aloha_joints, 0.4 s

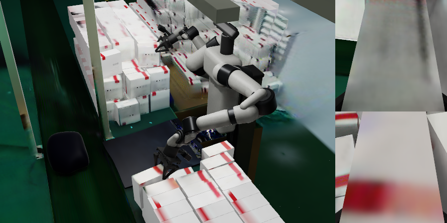R joints 44 25 112 -137 29 66 -78, 151 -540 378, 84 -15 -51, -18 -98 0, 54. L joints -26 94 -30 -128 -63 -33 -39, 420 332 255, 44 9 -90, -19 98 1, 60. Camera 785 1440 1354, -28 -78 -56, -94 33 0
[-0.450, 1.644, -0.523, -2.238, -1.107, -0.584, -0.689, 0.67, 0.768, 0.435, 1.955, -2.391, 0.509, 1.152, -1.367, 0.60]

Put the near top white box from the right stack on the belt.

[-0.479, 1.652, -0.516, -2.253, -1.081, -0.591, -0.691, 0.52, 0.758, 0.456, 1.987, -2.404, 0.526, 1.183, -1.389, 0.46]
